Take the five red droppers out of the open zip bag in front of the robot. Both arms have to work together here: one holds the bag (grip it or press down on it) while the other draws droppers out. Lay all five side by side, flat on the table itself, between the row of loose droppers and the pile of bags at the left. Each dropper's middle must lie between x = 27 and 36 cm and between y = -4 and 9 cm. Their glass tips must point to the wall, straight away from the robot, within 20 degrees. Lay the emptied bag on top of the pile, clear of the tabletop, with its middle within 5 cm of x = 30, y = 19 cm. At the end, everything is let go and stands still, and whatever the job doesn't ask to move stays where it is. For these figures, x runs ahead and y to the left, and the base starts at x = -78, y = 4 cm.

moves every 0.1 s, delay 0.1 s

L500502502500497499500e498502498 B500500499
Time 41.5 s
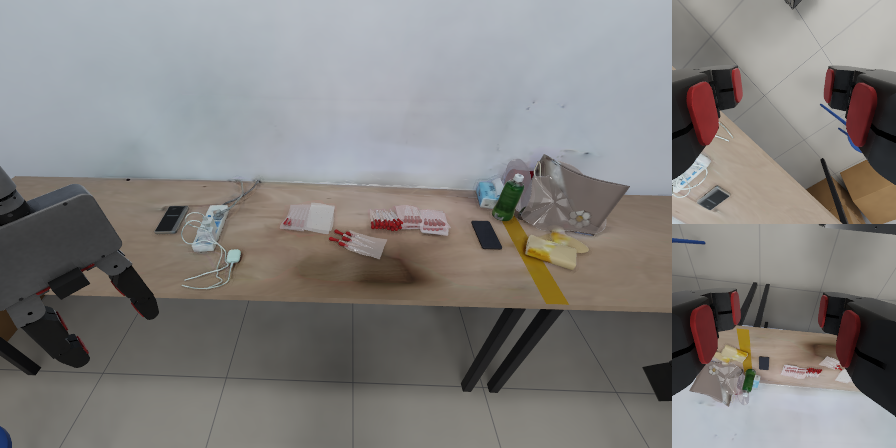C542 R617603290499595532400500497106e659513203 L396641330502600499430501429106e357578297 E500541

R498499502 L502506506501491495500e492507492
R498499502 L499511514503482492500e483512483
R498499501 L492514523504473489500e476515474
L479513533506466488500e471516465
L460510542509460489500e468514458
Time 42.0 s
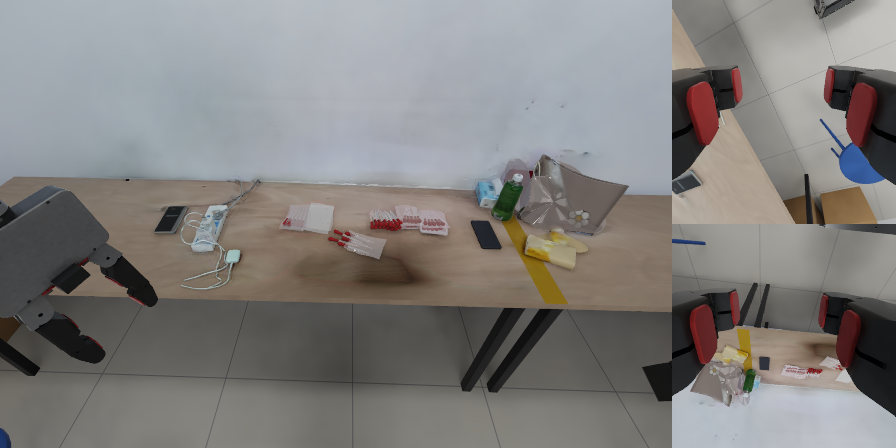C542 R617603290499595532400500497106e659513203 L392646338513599507459512410106e349582288 E500541

L438503549512456491500e467510451
L415491552515455493500e468502448
L395475551519457497500e471493447
L384455546522460501500e475484450
L384434541524465504500e479476455
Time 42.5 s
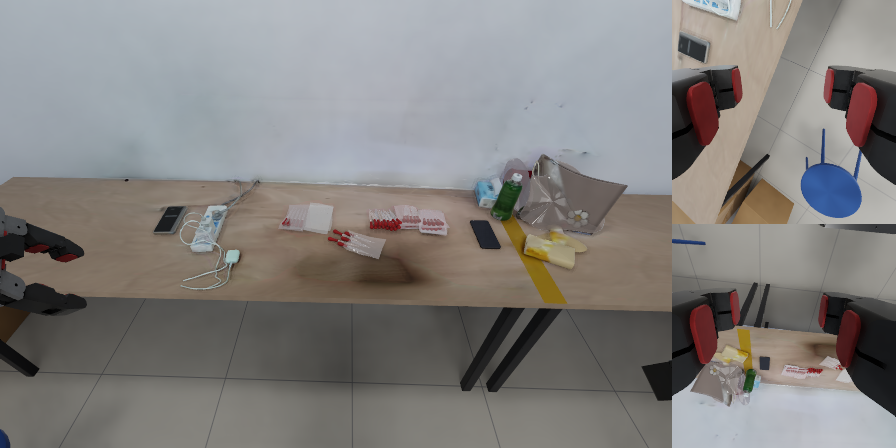C542 R617603290499595532400500497106e659513203 L348640365504589545538541417106e333583262 E500541

L395416536525472506500e484470463
L415403532525480508500e489468470
L440398529524487509500e493468478
L465404526521492509500e496470485
L486419523517496507500e498475492
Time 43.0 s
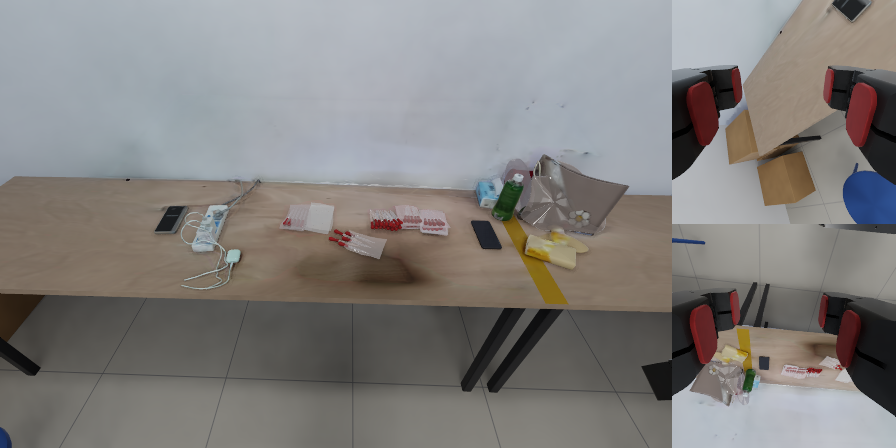C542 R617603290499595532400500497106e659513203 L300590382467557575557575467106e325568245 E500541

L498439518512500505500e499481496
L503466510507501503500e500490498
L504489504e500497499
L503502501
L503503501
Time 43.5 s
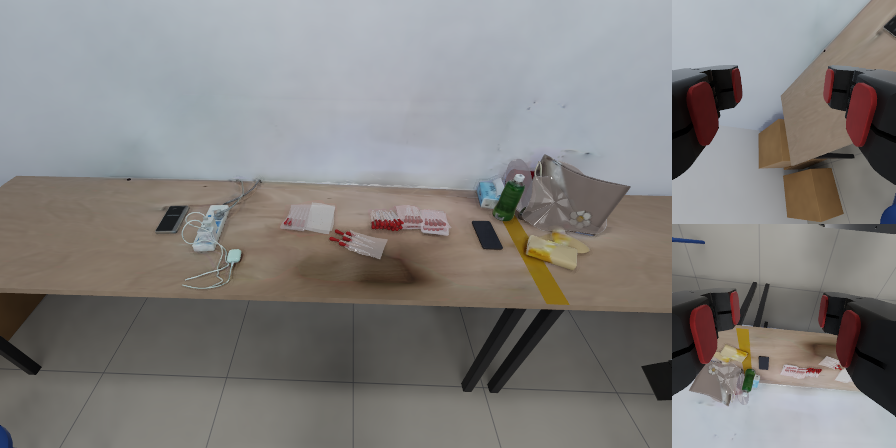C542 R617603290499595532400500497106e659513203 L298567389462541583551584481106e325561243 E500541

L503502501
L503502500
L503502500
L502501500
hold
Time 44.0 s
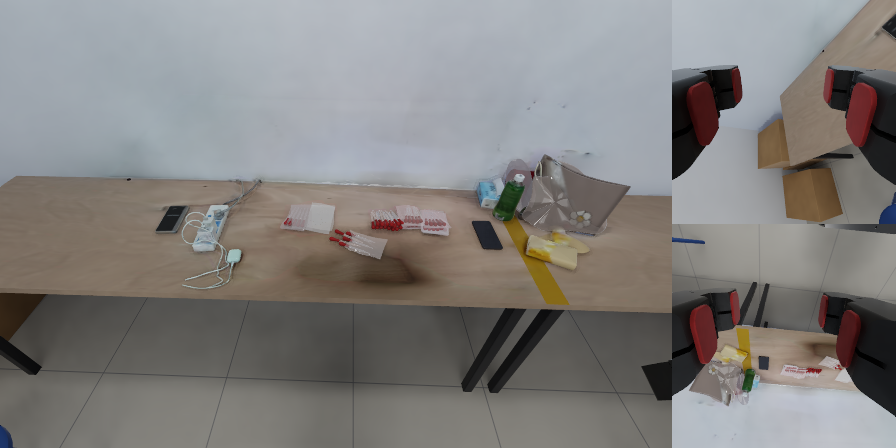C542 R617603290499595532400500497106e659513203 L298567389463542583551584481106e325561243 E500541

L498501500499499501500e500497500
L491503499498497503500e500493501
L482503498498495506500e501489501
L477502499497493510500e501485503
L476504501496493513500e502480508
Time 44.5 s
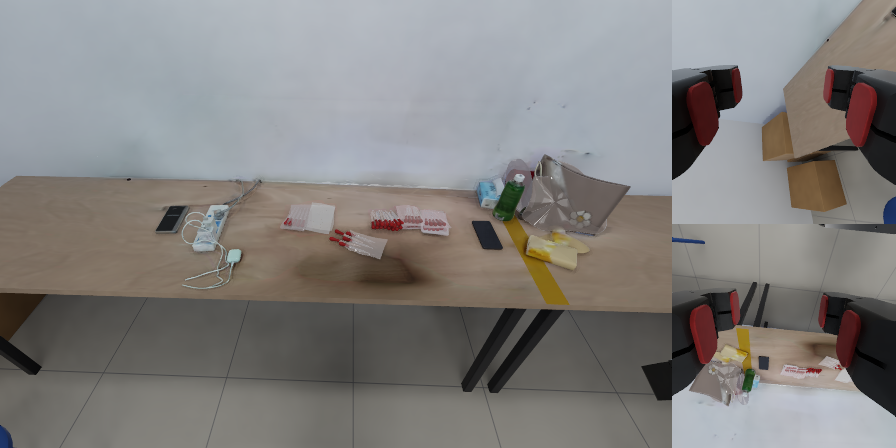C542 R617603290499595532400500497106e659513203 L294569388456542579547586481106e325557244 E500541

L480499505496493516500e504479512
L488494512497495518500e506475517
L502497522497498520500e508478523
L520495532499502521500e511480529
L541506542499507520500e514485535
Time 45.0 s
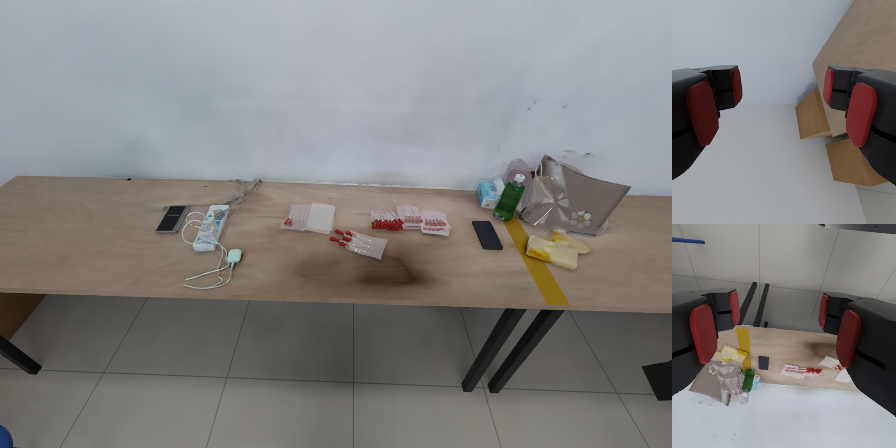C542 R617603290499595532400500497106e659513203 L290567398437525573515597480106e330546255 E500541

L563516549499512519500e517491539
L585531551499517516500e519498543
L604547549499521513500e522505545
L618562541498523509500e524513546
L629575527496525505500e526520543
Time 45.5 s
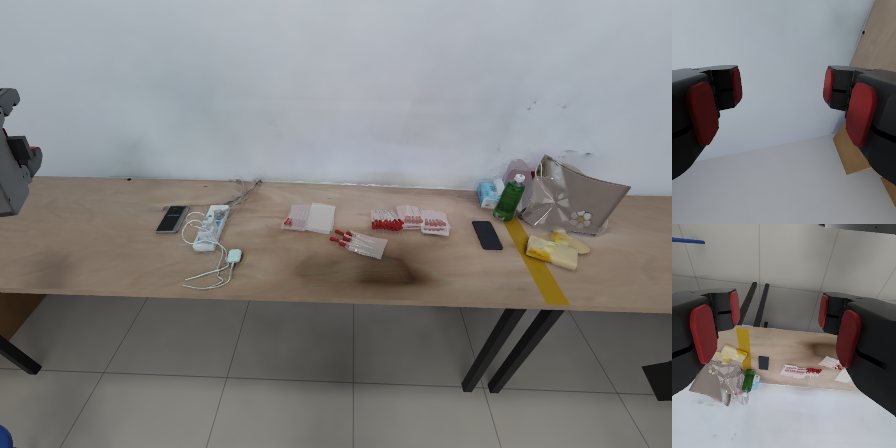C542 R617603290499595532400500497106e659513203 L331582421455512589485597480106e338544274 E500541

L631583511495525502500e525524538
L628583496494525499500e525528533
L619580483494523496500e523529526
L604569474494519495500e521528521
L584556471494516495500e517524515
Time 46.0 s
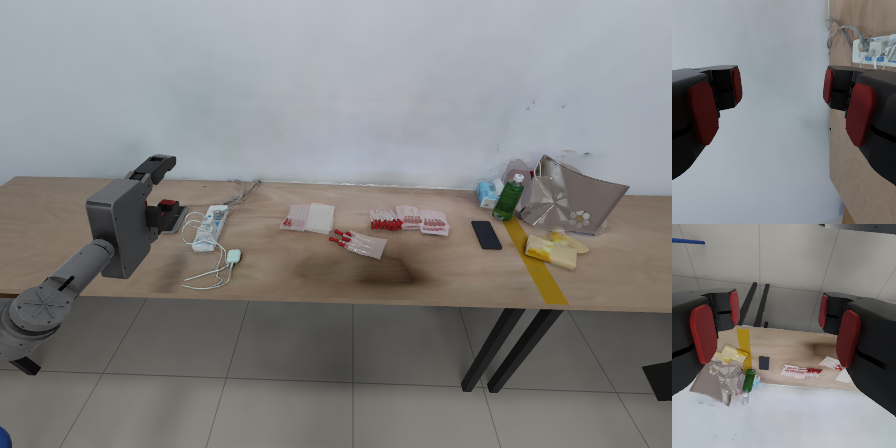C542 R617603290499595532400500497106e659513203 L397624422498521598477595479106e351557292 E500541

L561540475496512496500e512517510
L535522484498506497500e508511506
L513508494e503504502
hold
hold
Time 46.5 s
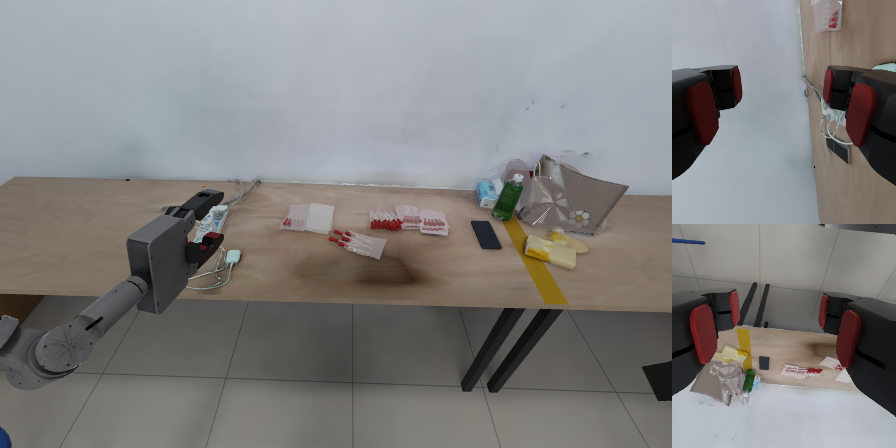C542 R617603290499595532400500497106e659513203 L421640412514526596479595477106e356564296 E500541

hold
hold
R501499501500501501500e502502500
R503498505501503502500e506506500
R505497510503506505500e511513500
R508496514504508508500e516521500
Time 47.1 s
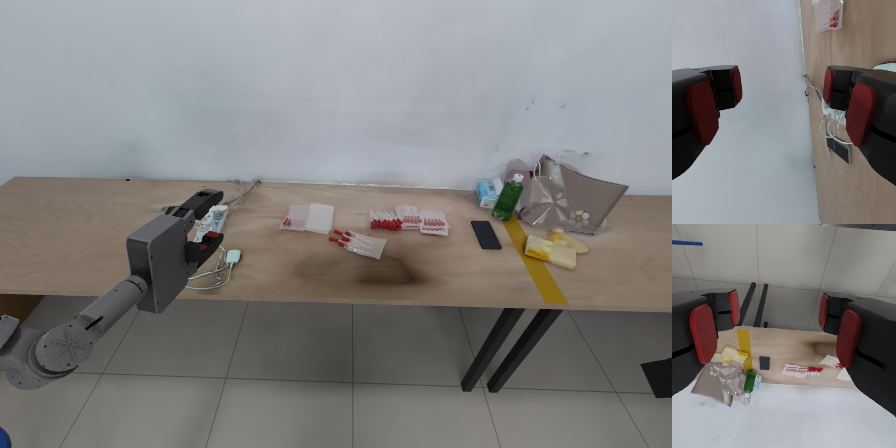C542 R617602291497595532400497500106e661516203 L420640413514526596479595477106e356564296 E500541

R511496518504511510500e520526503
R513497521503514512500e522531506
R514499523503516515500e524538508
R515503525503517517500e524547509
R515507527502518519500e523552513
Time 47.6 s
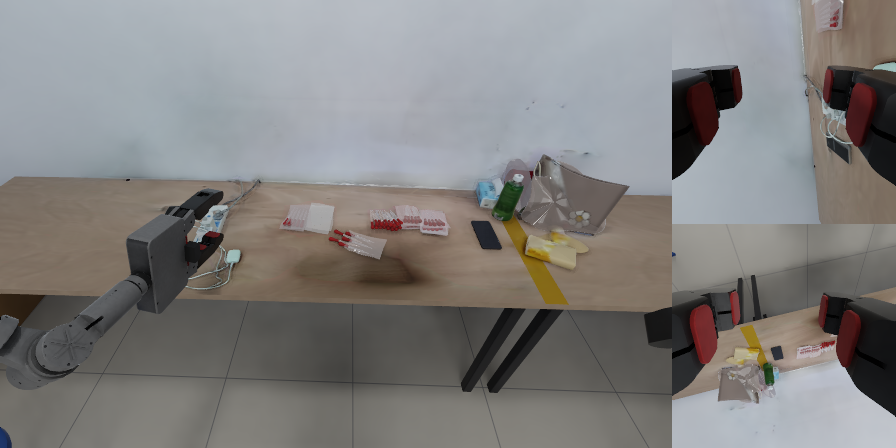C542 R624601302486590541406475524106e672532206 L420640413514526596479595477106e356564296 E500541

R514512528500519520500e521556518
R511518529498520522500e518560523
R506525530496520523500e512563527
R500532530493519524500e506563531
R491535531491517524500e501564537
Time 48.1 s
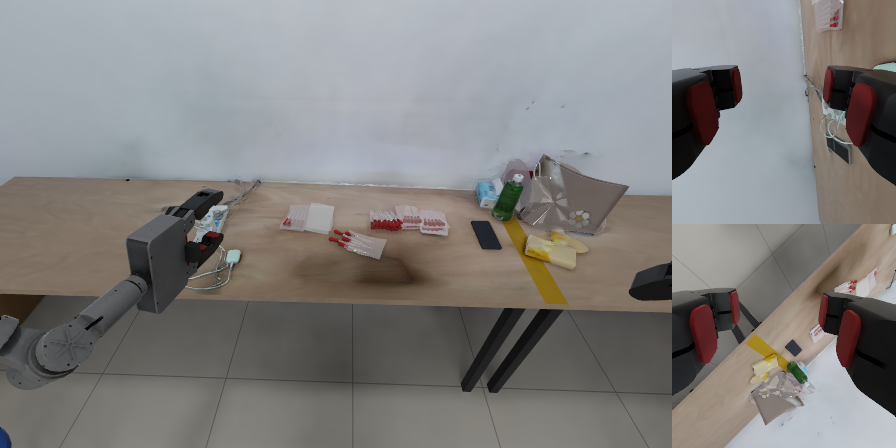C542 R630611318468583546438445556106e681563217 L420640413514526596479595477106e356564296 E500541

R481539530489516523500e494562542
R472542529487515522500e487559544
R462543527485513521500e480556547
R453542524483510520500e474550549
R444539520482508518500e469544549
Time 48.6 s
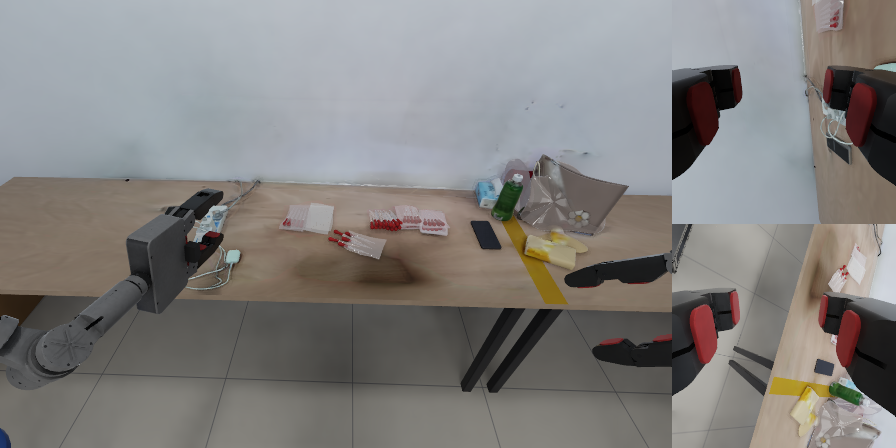C542 R616632333448576539482445582106e675594240 L420639413514526596479595477106e356564296 E500541

R438535516482506515500e464538547
R436532512482505512500e461532545
R433528507482503510500e459527543
R434523502483501508500e458521539
R438518498485500506500e460515534
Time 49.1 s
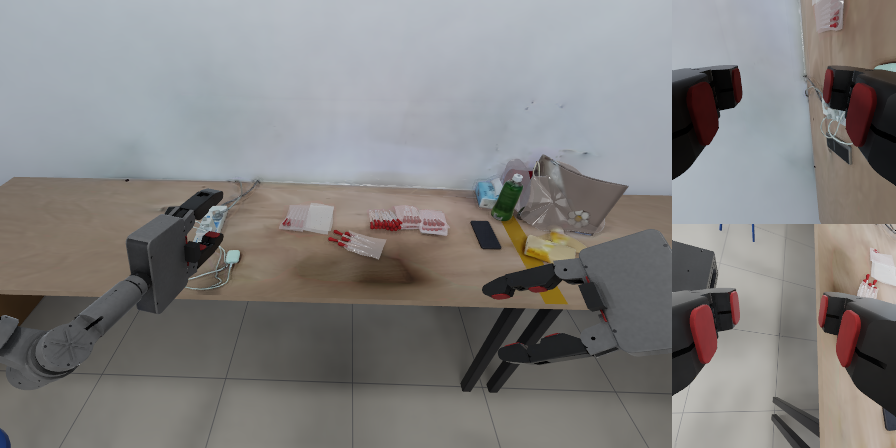C542 R583650339433571520502474597106e656612264 L420639413513526596479595477106e356564296 E500541

R442514495486500504500e462511530
R449510494488499502500e465507526
R457507493490499501500e470504521
R466505493492499500500e476503515
R476504494495499500500e482502510
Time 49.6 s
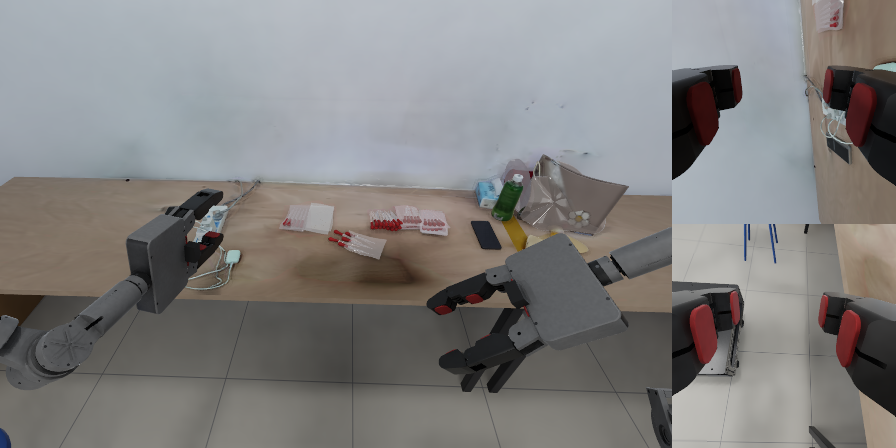C542 R555656336429571503502499600106e637617278 L420639413513526596479595477106e356564296 E500541

R486502497e490501505
R495500499e496500502
hold
hold
hold
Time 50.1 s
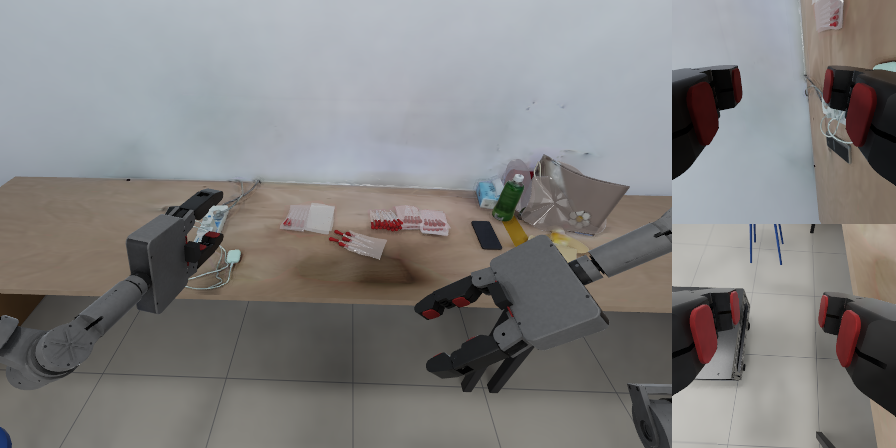C542 R551657335429571501502501600106e634618280 L420639413513526596479595477106e356564297 E500541

hold
B504497502
B508494504
B512491505
B515489506
B516488507
B516488507
B516487508
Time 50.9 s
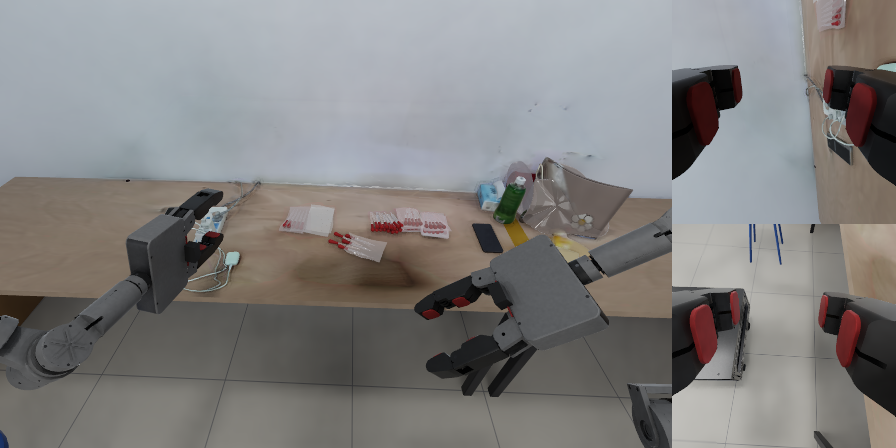C541 R546652338429571501502501600106e628612282 L415634415513526596479595477106e351559299 E500541

B516487508
B516487508
B516487508
B516488508
B516488508
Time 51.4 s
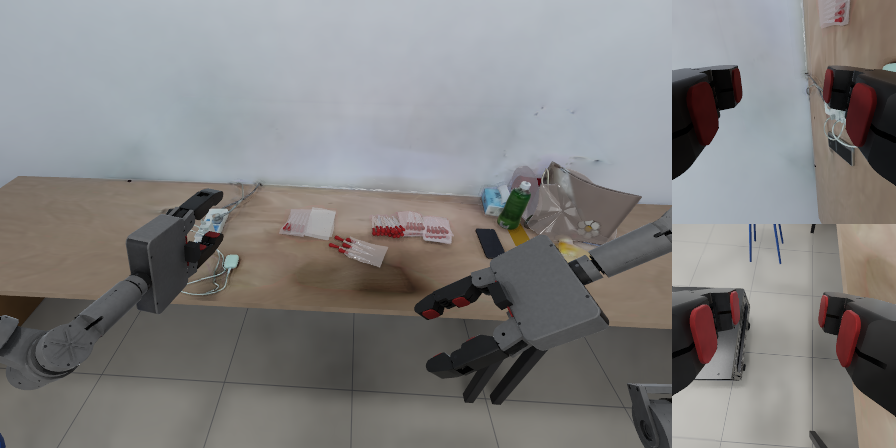C541 R548652340429571501502501600106e630612284 L417634418514526596479595477106e353559302 E500541

B516488508
B516487508
B516487508
B516487508
B516487508
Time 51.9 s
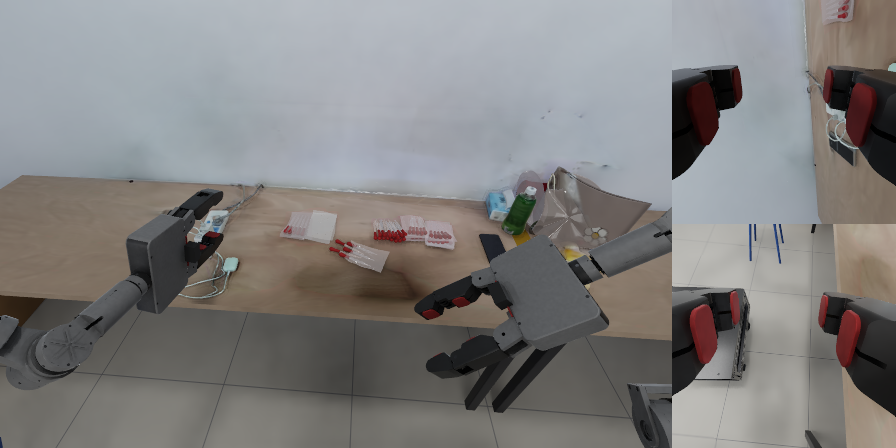C541 R549656336429571500501501600106e632617282 L418638413513526596479595477106e354563296 E500541

B516487508
B516487508
B516488508
B516488508
B516488508
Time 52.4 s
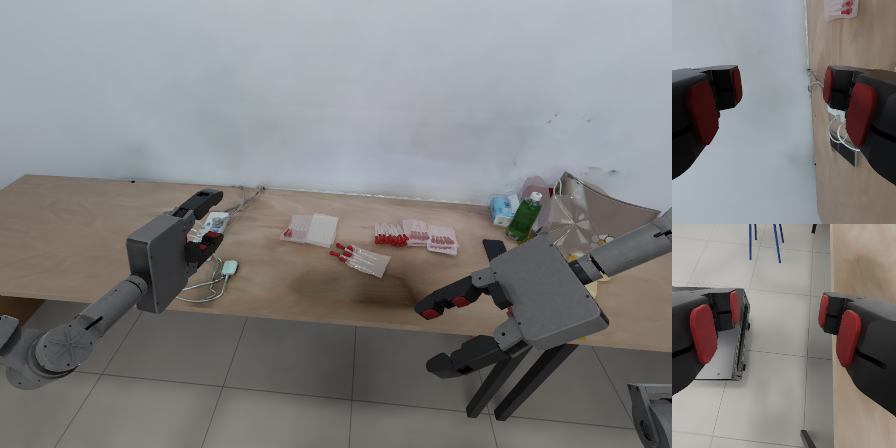C541 R551656336429571501503501600106e633616280 L420638414514526596479595478106e355563298 E500541

B516487508
B516487507
B516487508
B516487508
B516487508
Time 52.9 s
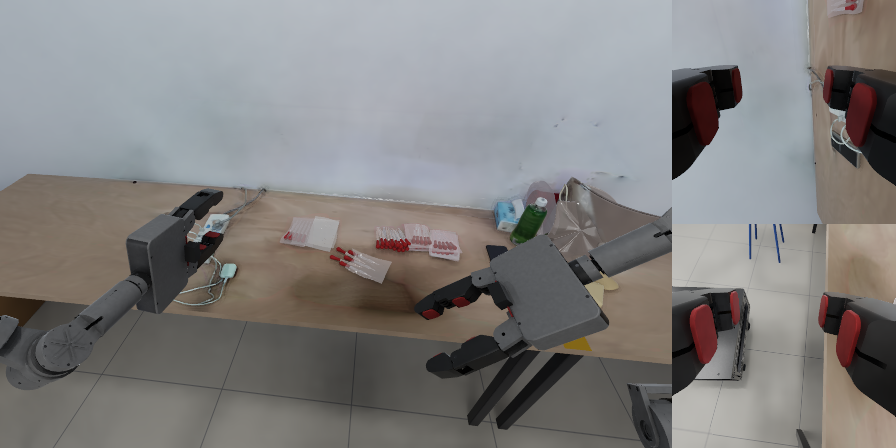C542 R546657334429571502504501600106e627618277 L416639414515526595479595478106e350564299 E500541

B516487508
B516487508
B516488508
B516488507
B516488508
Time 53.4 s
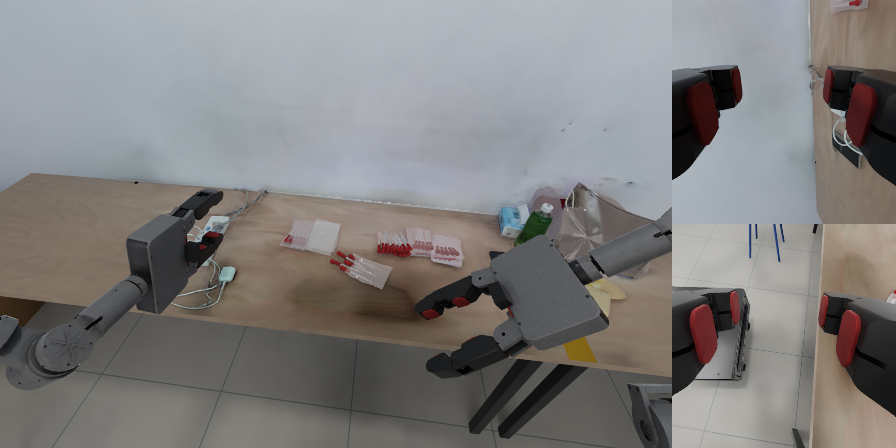C541 R551653335429571501502501600106e633614280 L420635412513526596479595477106e356560296 E500541

B516487508
B516487508
B516487508
B516487508
B516487508
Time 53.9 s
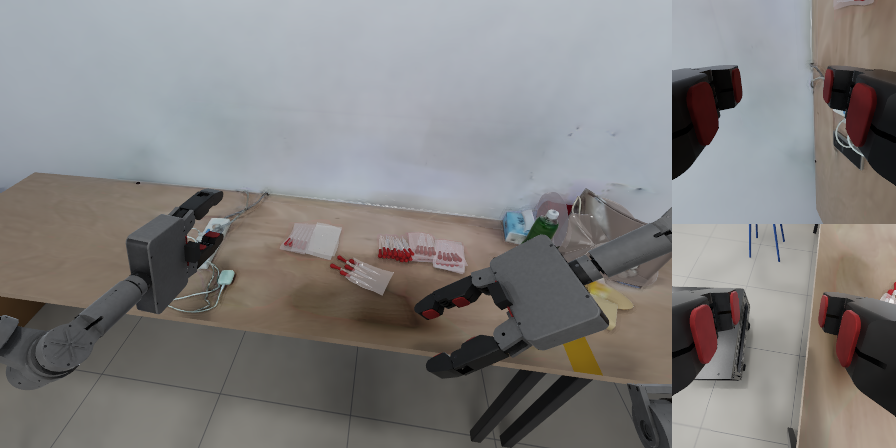C541 R550651337429571501502501600106e632612282 L419633415513526596479595477106e355558298 E500541

B516487508
B516487508
B516488508
B516488508
B516488508
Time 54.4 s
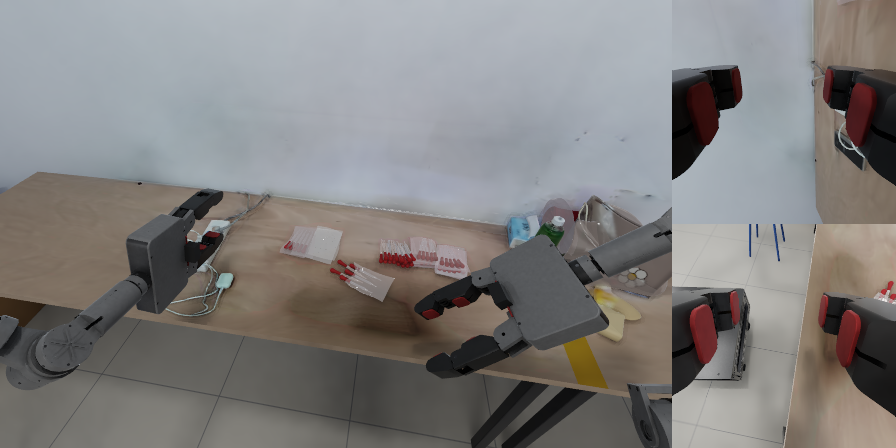C541 R549654339429571500501501600106e631614284 L417636416513526596479595477106e354561299 E500541

B516487507
B516487508
B516487508
B516487508
B516487508
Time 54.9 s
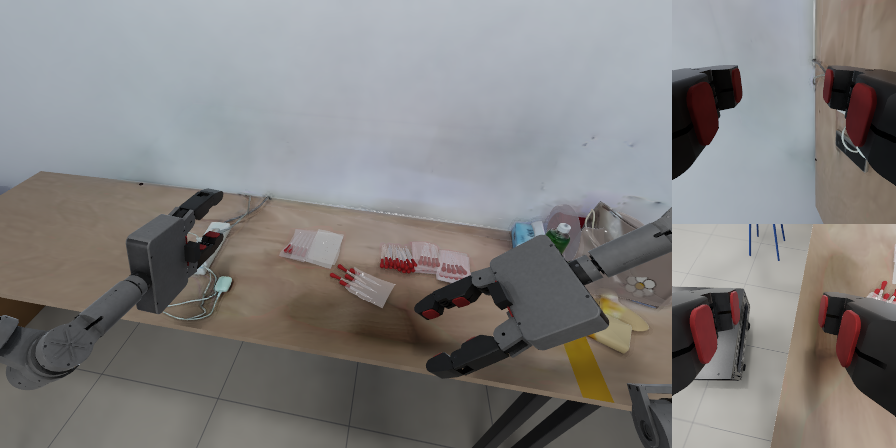C541 R552656341429571501502501600106e634617285 L422639419514526596479595478106e357563304 E500541

B516487508
B516487508
B516487508
B516487508
B516487508
